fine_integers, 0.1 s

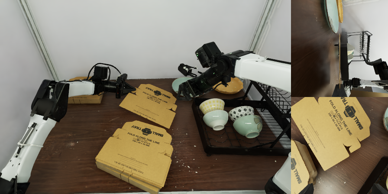R 364 -172 195, 38 42 -82, 58 -80 -14, 81. L 532 56 94, 0 -98 -18, -11 -18 98, 1. Camera -191 -15 654, 76 1 -65, 0 -100 -2
36413,-17229,19487,-26233,-7945,-7292,8057,53220,5649,9408,17465,-931,838,142

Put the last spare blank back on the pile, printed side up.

38838,-19467,20655,-26997,-7025,-8674,8046,53615,5738,7554,17581,-624,612,0
